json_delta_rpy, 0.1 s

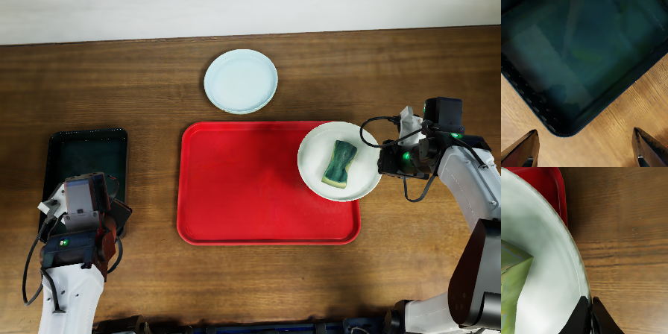R 343 -263 90, 31 23 -92, -11 -96 -27, 3. L 236 312 134, 42 28 -86, 79 -58 20, 60. Camera 21 21 916, 37 0 -93, -4 -100 -2

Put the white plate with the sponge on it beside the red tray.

{"right": {"position": {"x": 2.9, "y": -14.2, "z": -0.6}, "rotation": {"roll": -0.1, "pitch": 0.0, "yaw": -0.2}, "grip": 0.00}, "left": {"position": {"x": -1.6, "y": 6.6, "z": -1.5}, "rotation": {"roll": -0.6, "pitch": 0.0, "yaw": 4.0}}}
